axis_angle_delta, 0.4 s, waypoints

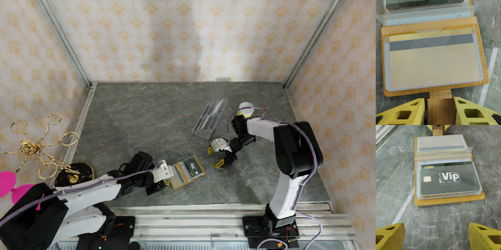R 251 -101 49, -31 76 -58, 93 37 -1, 54. L 170 97 13, 22 -61 -76, -93 -36 2, 20. Camera -100 21 829, 56 -2 -83, 0 -100 2

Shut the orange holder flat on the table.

right position: 0.0 0.0 0.0; rotation: 0.91 0.34 -0.22 0.1; gripper: 5.4
left position: 0.2 0.0 1.2; rotation: -0.84 -0.54 0.06 10.1; gripper: 0.7
